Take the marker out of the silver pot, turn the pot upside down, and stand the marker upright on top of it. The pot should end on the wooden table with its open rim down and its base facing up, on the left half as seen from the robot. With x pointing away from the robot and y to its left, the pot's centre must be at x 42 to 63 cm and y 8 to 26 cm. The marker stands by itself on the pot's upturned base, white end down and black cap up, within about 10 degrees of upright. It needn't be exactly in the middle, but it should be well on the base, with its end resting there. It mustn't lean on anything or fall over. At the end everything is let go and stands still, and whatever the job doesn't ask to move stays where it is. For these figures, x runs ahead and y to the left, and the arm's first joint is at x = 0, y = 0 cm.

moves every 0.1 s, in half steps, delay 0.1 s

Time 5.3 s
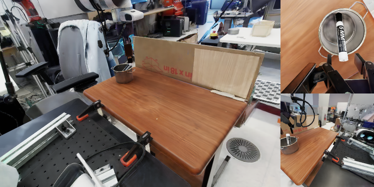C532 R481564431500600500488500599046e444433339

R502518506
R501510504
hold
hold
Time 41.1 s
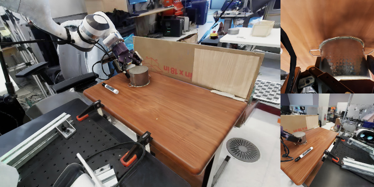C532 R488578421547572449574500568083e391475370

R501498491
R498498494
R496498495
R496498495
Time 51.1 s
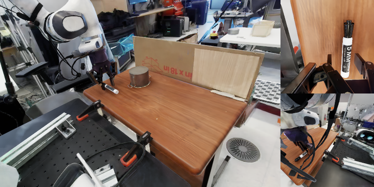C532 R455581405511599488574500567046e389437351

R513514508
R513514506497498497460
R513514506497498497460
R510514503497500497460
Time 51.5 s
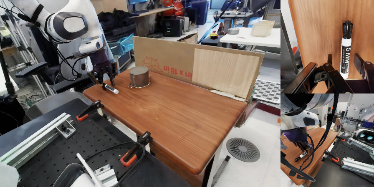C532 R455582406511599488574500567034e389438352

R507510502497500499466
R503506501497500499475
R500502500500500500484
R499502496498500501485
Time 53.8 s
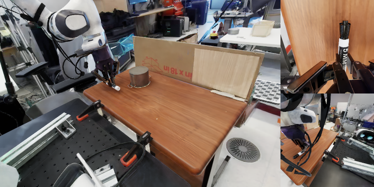C532 R460576410514599491574496568015e391436350

R528382496546500554490
R537392498562500569490
R546400503571498577490
R546400511578498577490
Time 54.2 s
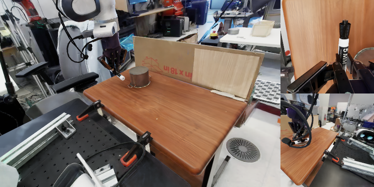C532 R469564411488598515575499566015e407427343

R546404522581498574490e643476442
R547412532579498570490
R549428536576498567490
R554442534573496563490
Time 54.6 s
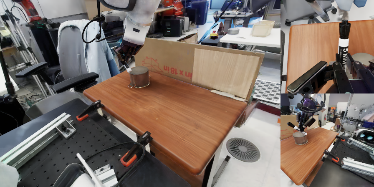C532 R478551413455572553575499566015e429426337

R554468532565496558490
R552488528557496554490
R541504526546494547490
R531510523537492540490
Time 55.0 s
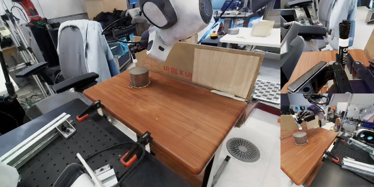C532 R488545416441535572577497564015e447437340

R517516519525492529490
R507518514514492521490
R498522511507492513490
R492524507501494508490
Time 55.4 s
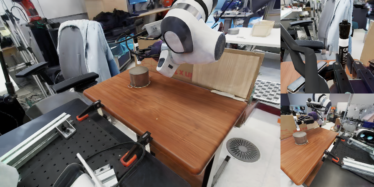C532 R492549418437519575576497565015e458448342

R489522504498494507490e515522501
R489520500498496507490e515518499
R490512497498496505490
R492508494496496506490
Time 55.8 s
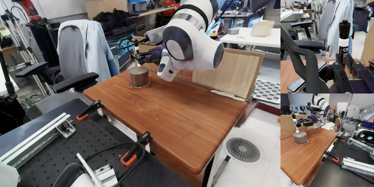C532 R492553420436517575576497565015e460452343

R492504494495496504490
R490500495495496504490
R487498494493496505490
R487498494493496505490
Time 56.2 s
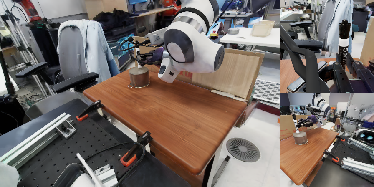C532 R492553420436517575576497565015e461453343

R487498494493496505490
R487498494493496505490
R490498495495496504490
R492496496
R495494498
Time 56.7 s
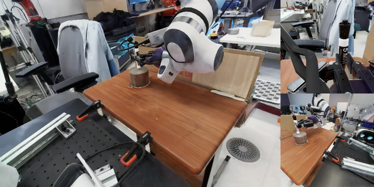C532 R491554419435518574575499566015e461453343

R497494499
R500494500
R500496500
hold
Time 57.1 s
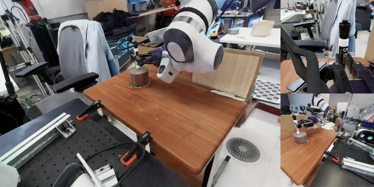C532 R491553419434518573574500567015e460453343

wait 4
R501506497
R501512497
R501518497
R501524497
R501530497
R502534499
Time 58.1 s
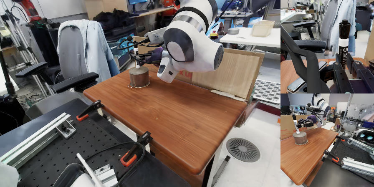C532 R491554419434518573574500567015e460453343

R503536501
R505536502
R506530504
R506530504
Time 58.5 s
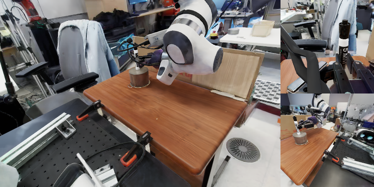C532 R490555418434518573574501567015e461454343

R500500500500500500490
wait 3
R500500500500500500527
R500500500500500500527
R500500500500500500527
R500500500500500500519
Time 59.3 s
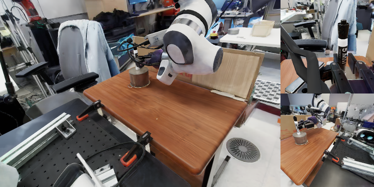C532 R490555418434518573574501567032e461454343

R500500500500500500509
hold
hold
hold
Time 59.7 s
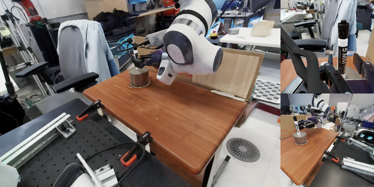C532 R490555418434518573574501567042e461454343

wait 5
R507494491500500500508
R514486485500500500508
R531470466500500500507
R547456452
R557446440
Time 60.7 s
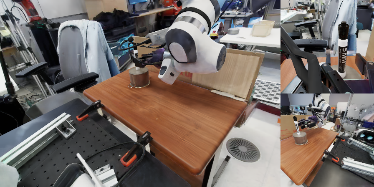C532 R493552415433518572574501567050e461453342

R564440435
R560444441
R552452448
R535468467
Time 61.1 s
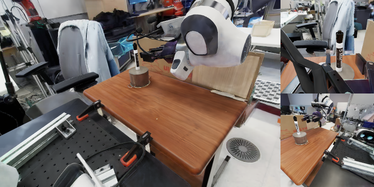C532 R502544405434518573574501567050e463450338

R521482482
R509492495
R504498501
hold
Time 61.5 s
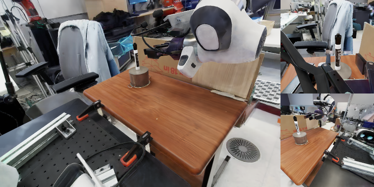C532 R504541402434518573574501567050e464449335

hold
hold
hold
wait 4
R500504500
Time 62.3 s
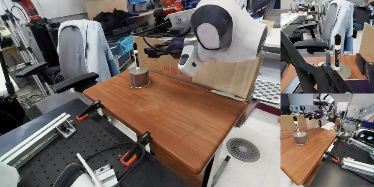C532 R504541403434518573574501567050e464449335

R500504500
R500504500
R500504500
hold
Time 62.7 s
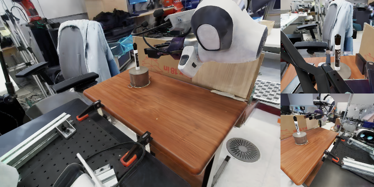C532 R504541403434518573574501567050e465449335

hold
hold
hold
hold
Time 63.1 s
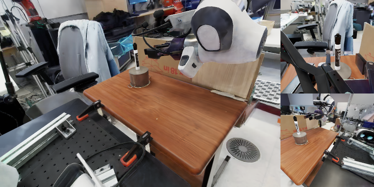C532 R504541403434518573574501567050e465449335

hold
hold
hold
hold
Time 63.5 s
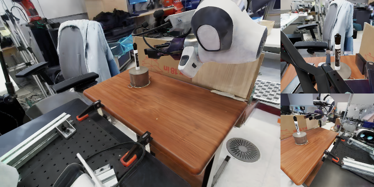C532 R504541403434518573574501567050e465449335

hold
hold
hold
hold
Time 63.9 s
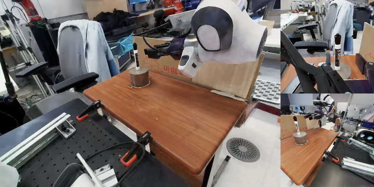C532 R504541403434518573574501567050e465449335

hold
hold
hold
hold
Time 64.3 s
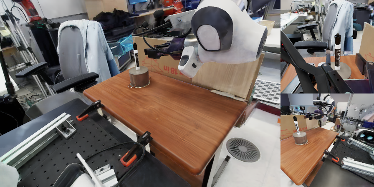C532 R504541403434518573574501567050e465449335

done
